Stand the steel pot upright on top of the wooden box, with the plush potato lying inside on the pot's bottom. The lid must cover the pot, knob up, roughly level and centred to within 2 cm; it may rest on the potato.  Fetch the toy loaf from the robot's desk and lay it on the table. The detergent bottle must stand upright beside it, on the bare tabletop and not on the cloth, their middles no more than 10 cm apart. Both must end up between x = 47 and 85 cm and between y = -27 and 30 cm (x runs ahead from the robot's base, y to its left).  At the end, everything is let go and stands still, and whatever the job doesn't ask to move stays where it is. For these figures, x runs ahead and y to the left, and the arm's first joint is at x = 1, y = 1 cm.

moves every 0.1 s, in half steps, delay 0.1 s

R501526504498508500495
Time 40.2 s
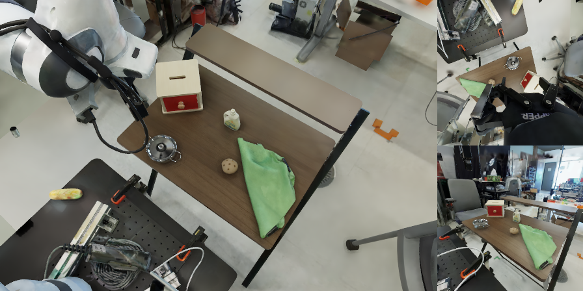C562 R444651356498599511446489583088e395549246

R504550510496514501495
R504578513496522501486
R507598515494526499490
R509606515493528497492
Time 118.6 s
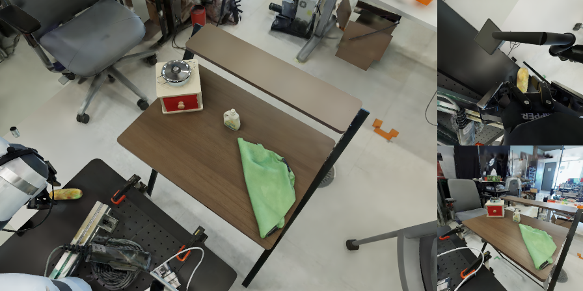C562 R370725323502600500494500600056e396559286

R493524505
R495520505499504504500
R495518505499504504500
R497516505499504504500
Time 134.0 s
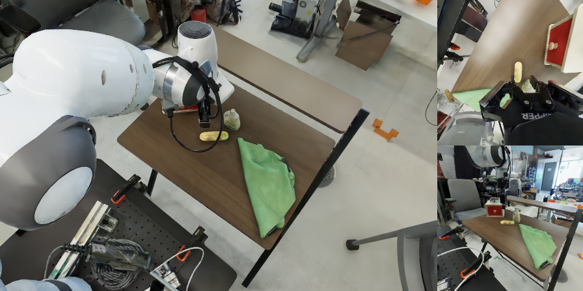C562 R485701377501600500494500600048e437571289

hold
hold
hold
hold
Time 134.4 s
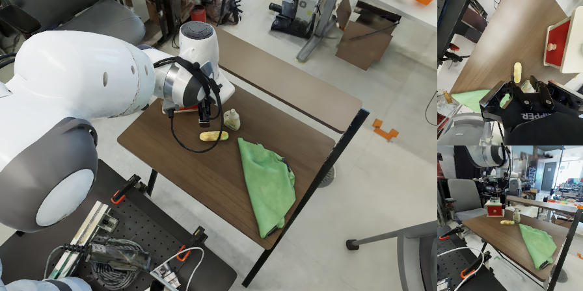C562 R484701377500600500494500600048e437571289

hold
hold
hold
hold
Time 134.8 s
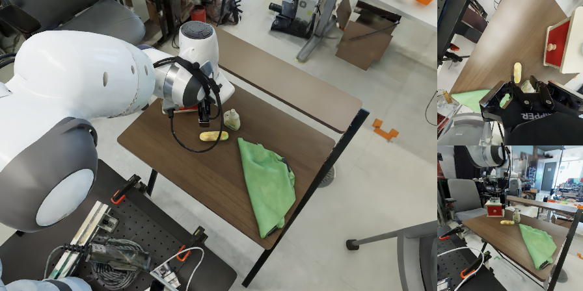C562 R484701377500600500494500600048e437571289

hold
hold
hold
hold
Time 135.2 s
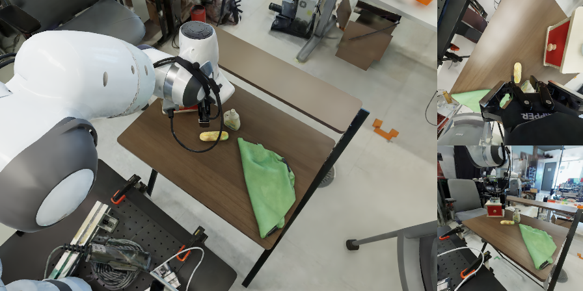C562 R484701377500600500494500600048e437571289

hold
hold
hold
hold
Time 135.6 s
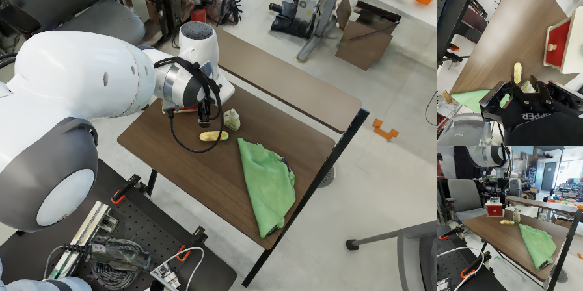C562 R484701377500600500494500600048e437571289

done
